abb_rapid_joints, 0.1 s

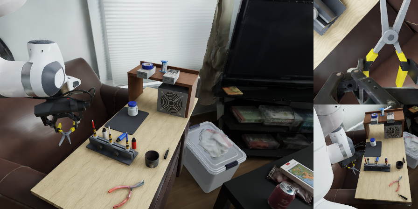R joints -8 25 19 -145 -21 172 -14, 444 128 278, 6 7 -100, -68 73 1, 70. Camera 45 -392 744, 81 29 -52, 36 -93 4
MoveAbsJ [-8.2,24.8,18.5,-145.4,-20.7,172.2,-14.2], vmax, fine, tool0;
g_MoveTo 69.8;

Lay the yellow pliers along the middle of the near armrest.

MoveAbsJ [-5.7,22.2,17.7,-152.4,-25.9,178.5,-16.6], vmax, fine, tool0;
g_MoveTo 69.3;
